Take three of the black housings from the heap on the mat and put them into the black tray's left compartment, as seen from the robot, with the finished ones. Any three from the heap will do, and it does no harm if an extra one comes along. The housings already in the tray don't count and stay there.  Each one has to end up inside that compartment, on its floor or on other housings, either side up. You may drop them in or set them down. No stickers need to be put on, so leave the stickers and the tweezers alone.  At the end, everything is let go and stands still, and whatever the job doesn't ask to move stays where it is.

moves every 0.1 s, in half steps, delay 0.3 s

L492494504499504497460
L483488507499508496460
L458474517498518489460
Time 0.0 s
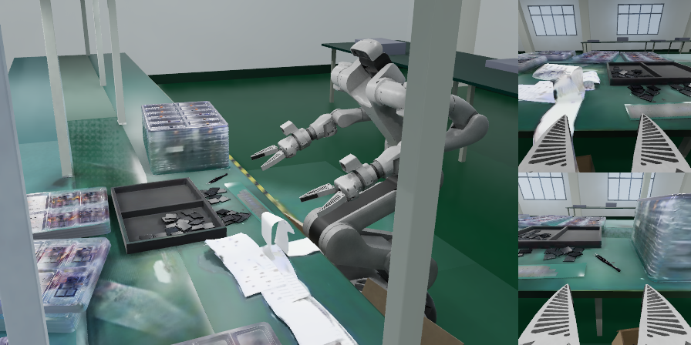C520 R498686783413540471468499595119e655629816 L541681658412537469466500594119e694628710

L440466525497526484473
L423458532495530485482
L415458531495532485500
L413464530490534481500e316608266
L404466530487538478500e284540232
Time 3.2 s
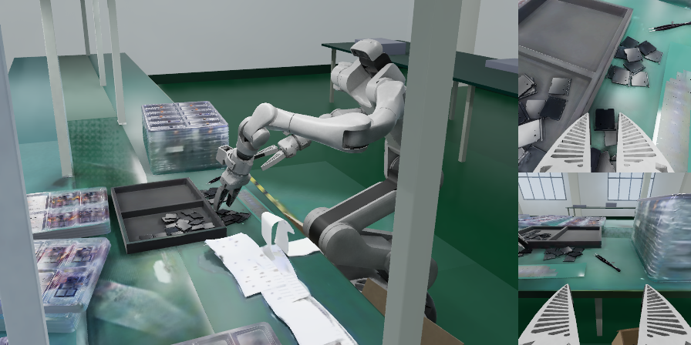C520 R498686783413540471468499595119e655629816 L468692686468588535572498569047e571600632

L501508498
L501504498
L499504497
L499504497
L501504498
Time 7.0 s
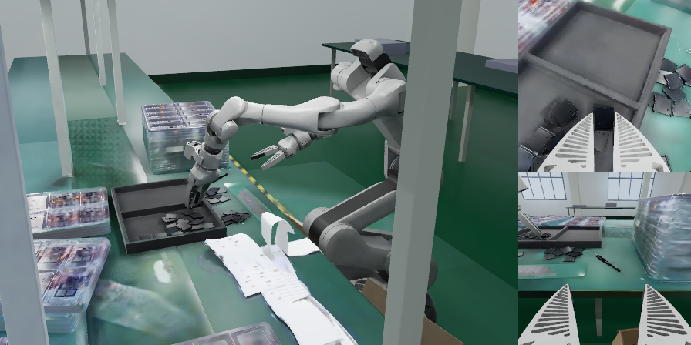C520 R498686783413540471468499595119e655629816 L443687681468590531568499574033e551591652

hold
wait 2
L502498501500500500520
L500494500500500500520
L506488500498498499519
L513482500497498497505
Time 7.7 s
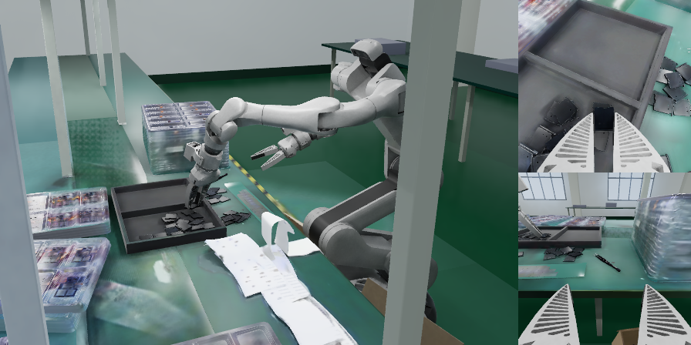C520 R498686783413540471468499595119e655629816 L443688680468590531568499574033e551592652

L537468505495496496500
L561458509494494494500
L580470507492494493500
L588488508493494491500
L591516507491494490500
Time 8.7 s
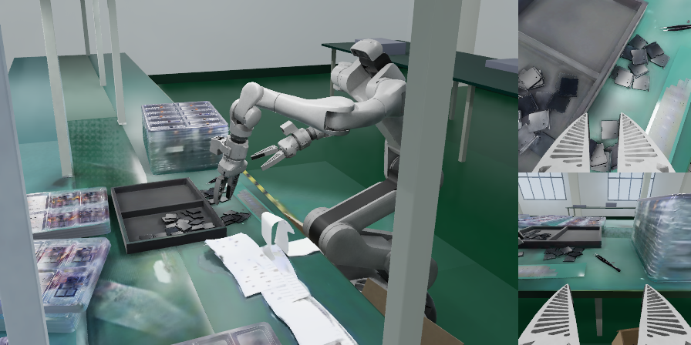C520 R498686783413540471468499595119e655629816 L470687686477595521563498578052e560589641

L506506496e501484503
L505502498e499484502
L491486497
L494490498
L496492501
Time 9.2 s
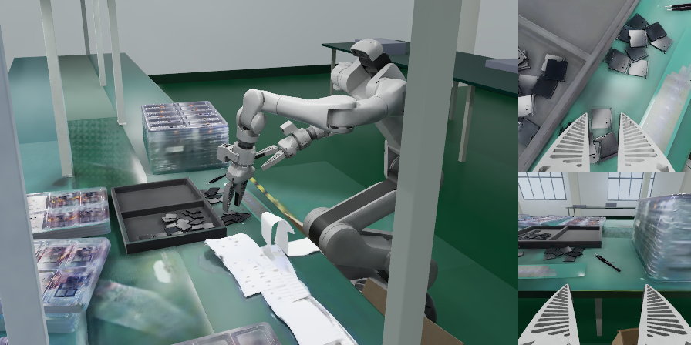C520 R498686783413540471468499595119e655629816 L476692686480596518561498579052e561587640

L496494501
L498496499
hold
hold
hold
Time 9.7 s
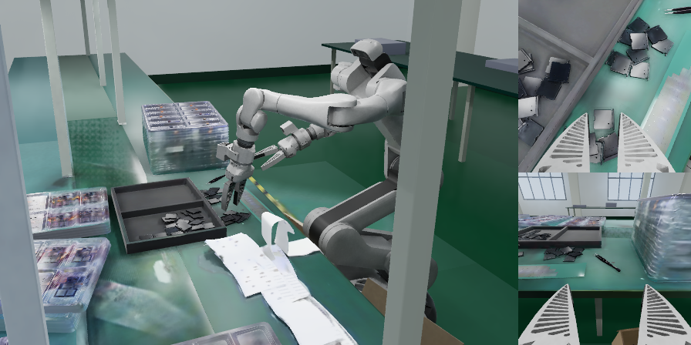C520 R498686783413540471468499595119e655629816 L475691686479596517561499579052e561586640

hold
L499512502
L497526501
L499532502
L503530499e492486512
L503522499e492474512
L500500500500500500500
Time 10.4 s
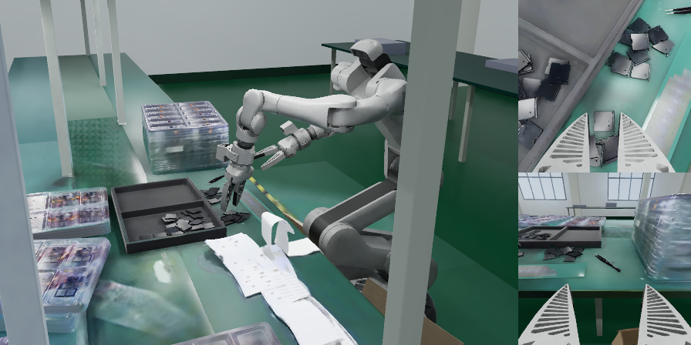C520 R498686783413540471468499595119e655629816 L475693686478596518561499579052e561587640

L500500500500500500500
L494492500
L496494499
hold
hold
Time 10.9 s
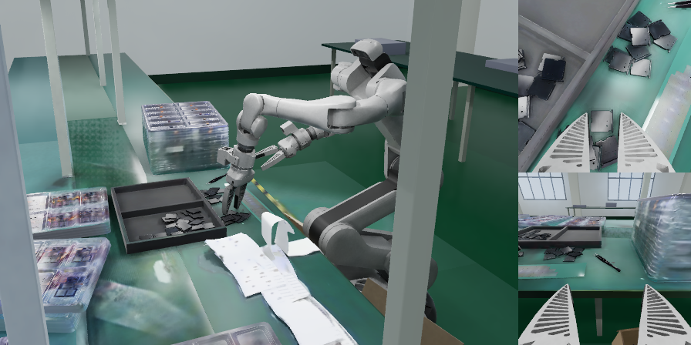C520 R498686783413540471468499595119e655629816 L475695686479596518561499579052e561587640

L499504496
L499508496
L499508496
L501510496e494474511
L503512497e493468513
L489496496
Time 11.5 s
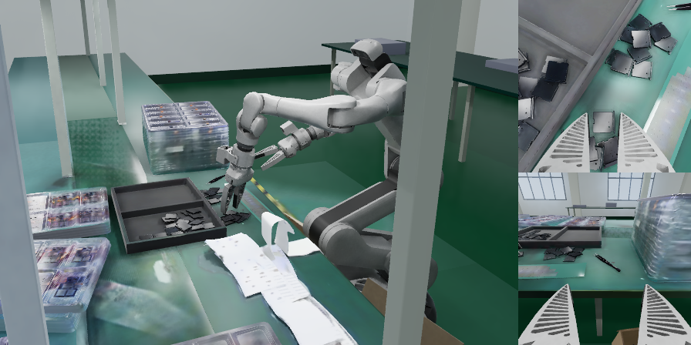C520 R498686783413540471468499595119e655629816 L475695686478596518561499579052e561587640

L491500497
L498504499
L501504498e495488509
Le495488509
L496498499
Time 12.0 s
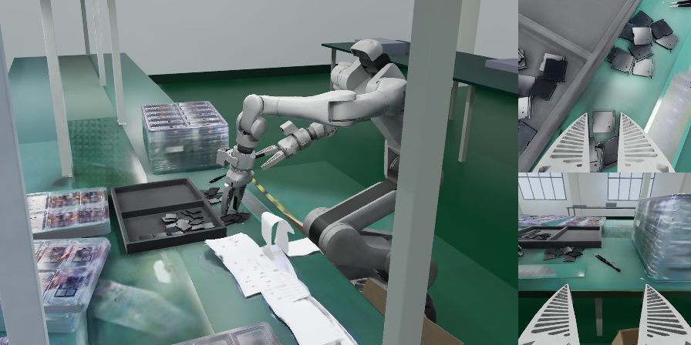C520 R498686783413540471468499595119e655629816 L475696686478596518561499579052e561583642

hold
L501504498
L501502498
hold
hold
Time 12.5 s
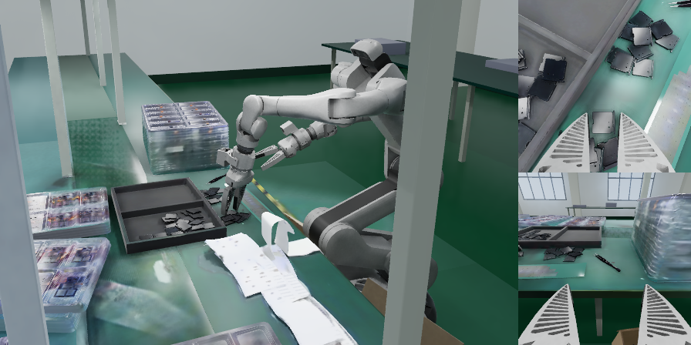C520 R498686783413540471468499595119e655629816 L475696686478596518561499579052e560581642

hold
hold
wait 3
L500500500498500499460
L500500500498500499460
L503502499501500498464
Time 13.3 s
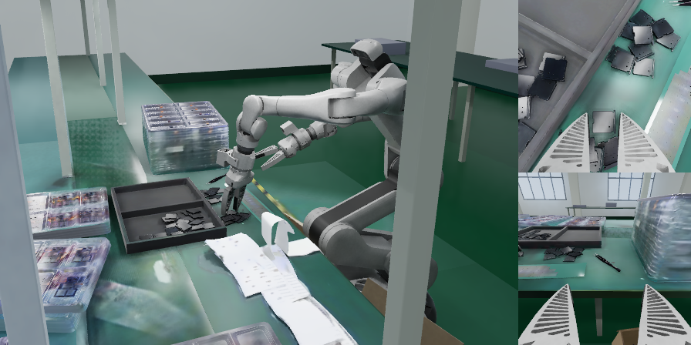C520 R498686783413540471468499595119e655629816 L475697686478596518561499579052e560581642

L501502496501500498464
L499500497500500500464
hold
hold
hold
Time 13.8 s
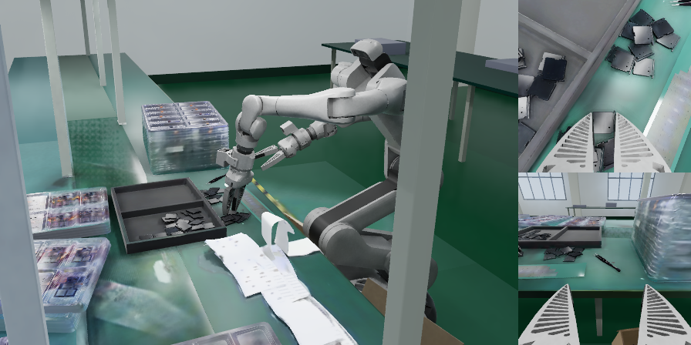C520 R498686783413540471468499595119e655629816 L475697686479596518561499579036e560581643

hold
L501488503
L502474501
L496442499501500503490
L491420497502500505490e519444500
L468416482506500506490e517442506
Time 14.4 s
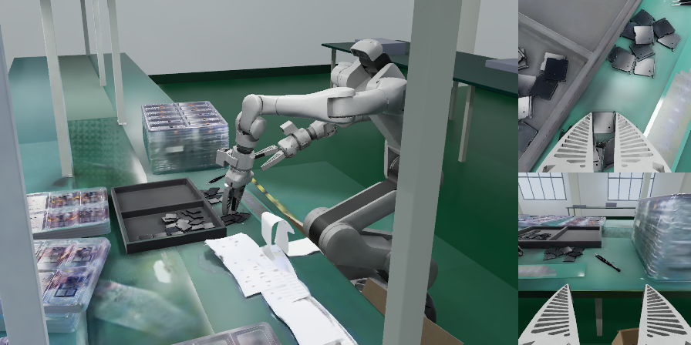C520 R498686783413540471468499595119e655629816 L475696685479596517561499579036e560581643

L443416469507500511490
L424452456506498513490
L418488451507500511490
L421520453507500509490
L427536461507500509490
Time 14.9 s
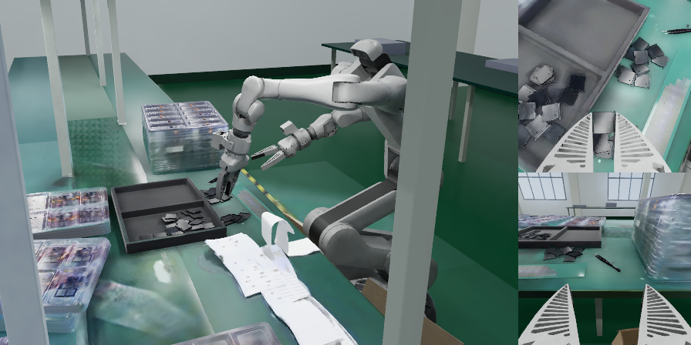C520 R498686783413540471468499595119e655629816 L470680682475595521561499579036e563571643

L445546470506500506490
L461546478505500504490
L477536487
L487526493502500501490
L496514501
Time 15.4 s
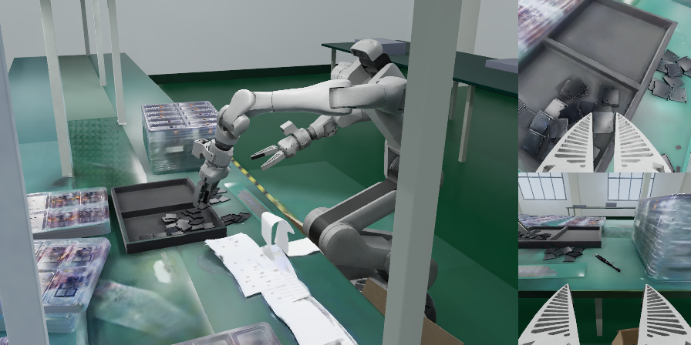C520 R498686783413540471468499595119e655629816 L451683671467591526561500579036e557576647

L500508500
hold
hold
hold
L500500500500500500517
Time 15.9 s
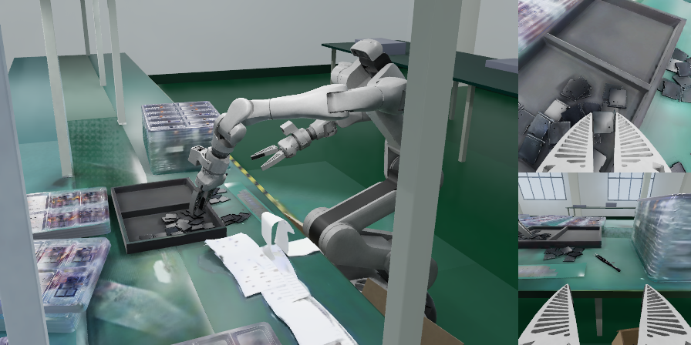C520 R498686783413540471468499595119e655629816 L448688669466590527561499579036e555580649

L501496498500500500517
L503494499500494500516
L505494498500490500500
L515484499500476500500
L526476499501464498500
L542484496499460496500
L549494494498458493500
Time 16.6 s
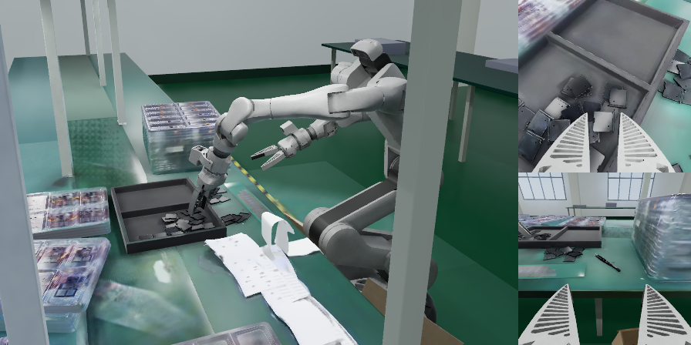C520 R498686783413540471468499595119e655629816 L448688669465590526558499581051e556580648

L553504494498458493500
L553506494498458495500
L553510494498456495500
L548506496499452496500
L547512493499452496500
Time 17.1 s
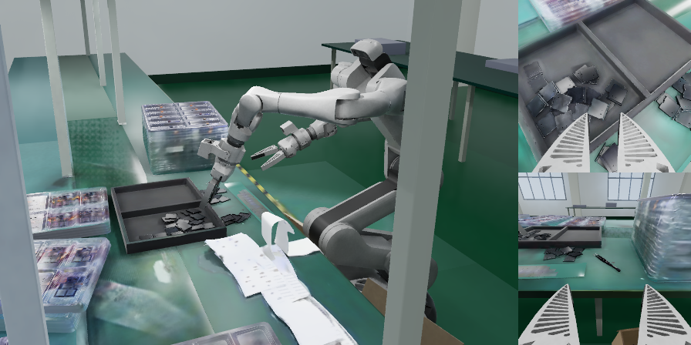C520 R498686783413540471468499595119e655629816 L455683670460590513527498596051e563581640

L543514494499456497500
L537518498499458497500e507480498
L536522500501460498500e496444518
L513500500499466504500
L496486505498474506500
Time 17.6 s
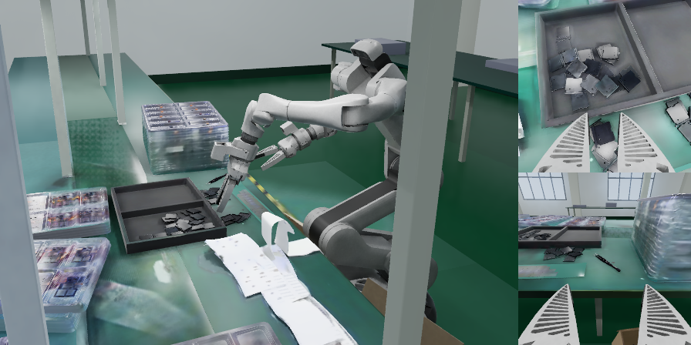C520 R498686783413540471468499595119e655629816 L467685669461592497487498599051e568585634

L503498503499484502500e487462525
L501494503499490502500
L494488504
L501496503
hold
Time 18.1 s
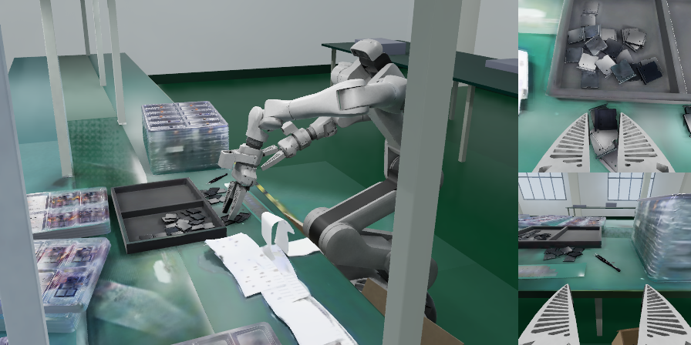C520 R498686783413540471468499595119e655629816 L474692669465593486460499592051e566575639

hold
hold
hold
hold
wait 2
L500508500499498497500
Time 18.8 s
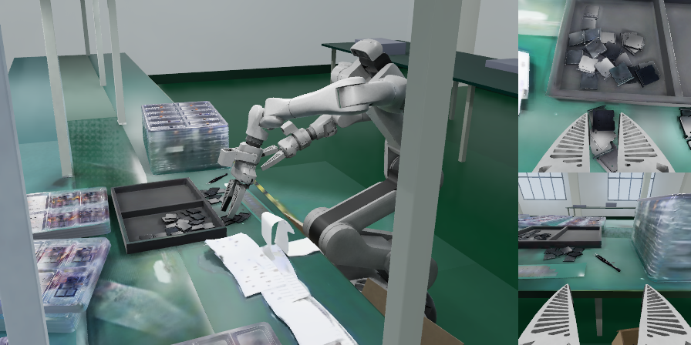C520 R498686783413540471468499595119e655629816 L474691670465592486459499591051e565573640

L501516498
L500518500
L500516500e488476521
L497512501e488468528
L483490505
L489494502
L495500502
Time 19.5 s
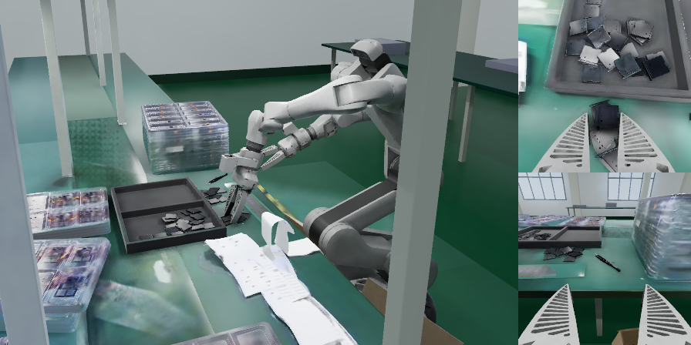C520 R498686783413540471468499595119e655629816 L476696669468593485458500591051e564573642

L495500502
L495498502
L497498503
L497500503
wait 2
L500500500500500500460
L500500500500500500460
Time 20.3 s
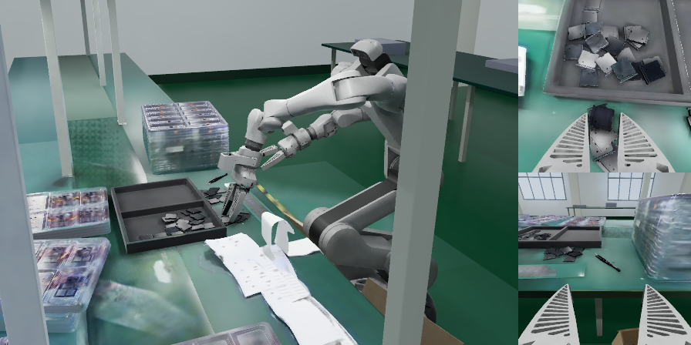C520 R498686783413540471468499595119e655629816 L474695669466593485458500591051e563570644

L500500500500500500461
L500500500500500500461
L500500500500500500461
hold
hold
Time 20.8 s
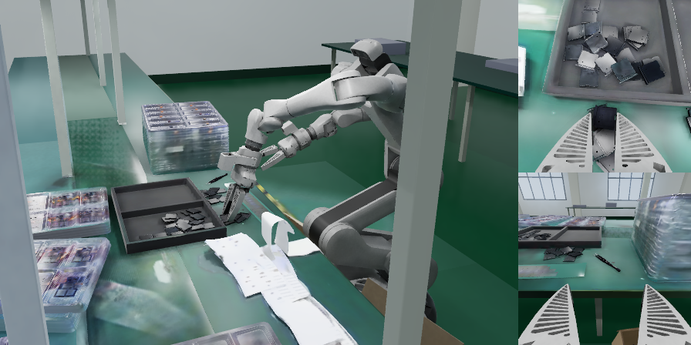C520 R498686783413540471468499595119e655629816 L474695670466593485458500591039e563570644

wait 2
L500486500
L498472499
L492442493499514502490
L486420486499526504490e535444498
L458430464500536506490e527454501
L435448443499540508490
L439492434498538506490
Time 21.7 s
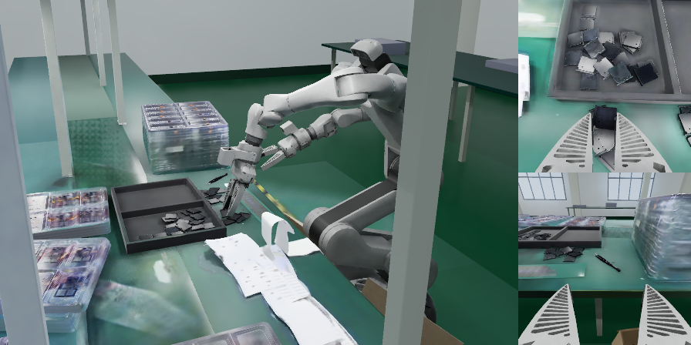C520 R498686783413540471468499595119e655629816 L474690670466593486462500592039e565568643

L444522437499538504490
L460540456499532502490
L472544467500524500490
L483534483500516500490
L493524489500510500490e491524497
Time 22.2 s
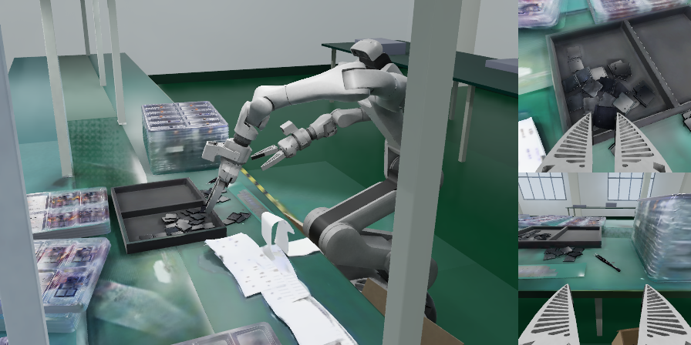C520 R498686783413540471468499595119e655629816 L458682656456590500498499600039e566565644

L499514496e498516495
L505510498
L504504499
hold
hold
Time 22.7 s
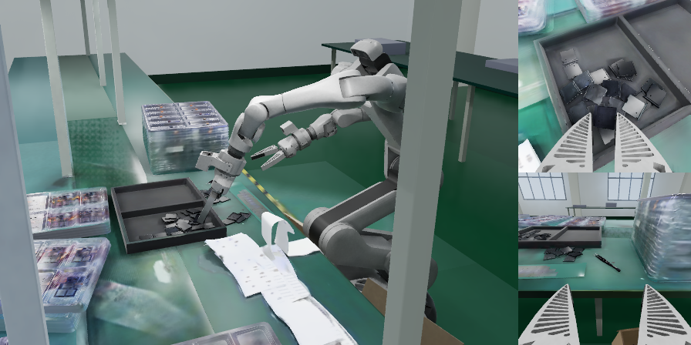C520 R498686783413540471468499595119e655629816 L454688653456589505509499600039e563570644

hold
L503498499501500498521
L503494499501500498521
L506466502500500500520
L511436506499500502505
L522420504
L533420503
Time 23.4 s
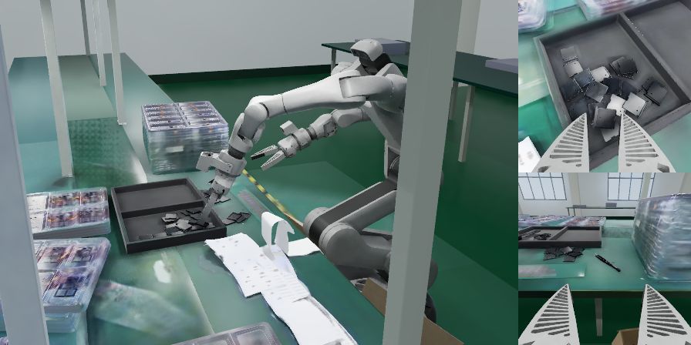C520 R498686783413540471468499595119e655629816 L455687652457590505509498600056e564569643

L542424507
L548428509
L530454504e537490479
L510480497e513504488
L506504496
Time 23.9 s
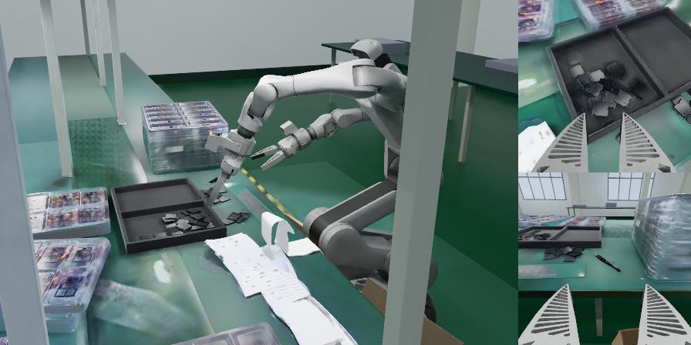C520 R498686783413540471468499595119e655629816 L463671655457590505509499600059e573561640

L503506497
hold
hold
hold
hold
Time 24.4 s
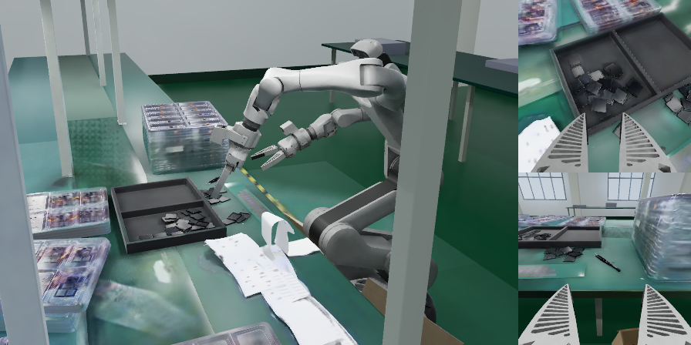C520 R498686783413540471468499595119e655629816 L465666655456590505509498600059e577560638

hold
hold
hold
hold
hold
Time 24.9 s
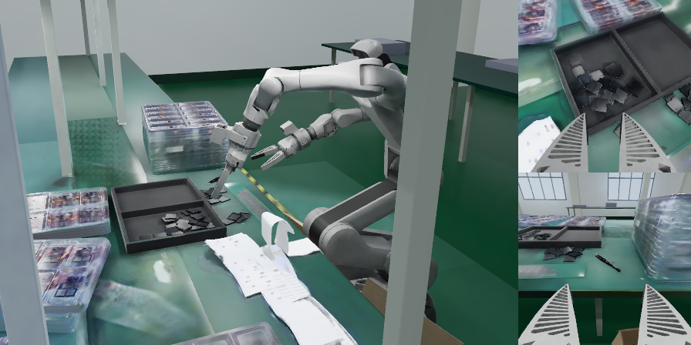C520 R498686783413540471468499595119e655629816 L466667655456590505509499600059e577560638

hold
hold
hold
hold
hold
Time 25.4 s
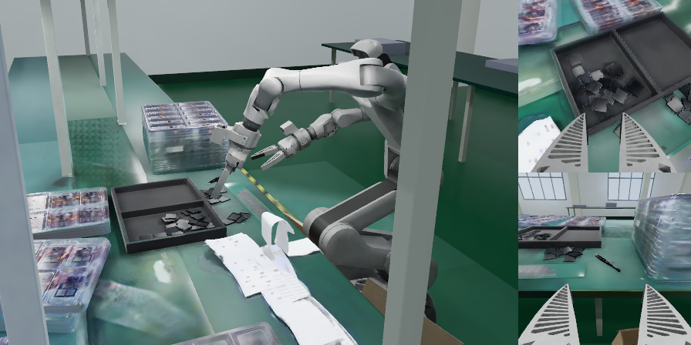C520 R498686783413540471468499595119e655629816 L466667655456590505509499600059e577560638

done
